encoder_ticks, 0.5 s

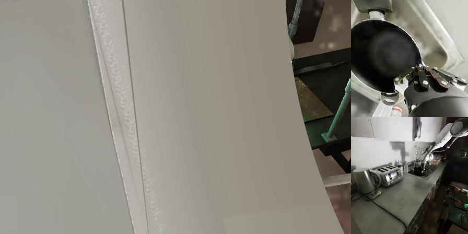R joints -17 42 -7 -102 7 146 -70, 603 -272 45, 3 -4 -100, -67 74 -5, 5. Camera 782 1022 1162, -24 -67 -70, -94 33 0
1854,2528,1964,890,2127,3713,1251,5

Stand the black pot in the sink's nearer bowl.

1840,2641,1980,941,2130,3777,1252,0
